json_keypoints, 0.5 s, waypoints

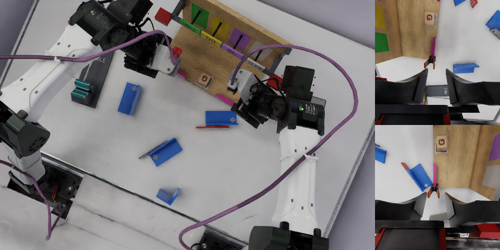R 428 -160 98, 6 55 -83, 99 -13 -1, 51. L 436 124 119, 4 -52 -85, -100 1 -5, 52. Camera 288 -41 865, 3 1 -100, 39 -92 0
{"right": {"points": [420.6, -225.6, 198.1, 392.6, -155.3, 98.4, 463.3, -164.5, 97.5]}, "left": {"points": [431.8, 187.0, 221.4, 400.2, 124.7, 117.3, 472.2, 123.9, 121.0]}}

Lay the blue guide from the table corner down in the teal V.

{"right": {"points": [382.8, -264.8, 230.1, 368.7, -157.7, 166.6, 431.6, -186.0, 145.7]}, "left": {"points": [358.6, 170.6, 240.8, 348.3, 110.5, 131.4, 404.6, 154.7, 125.3]}}
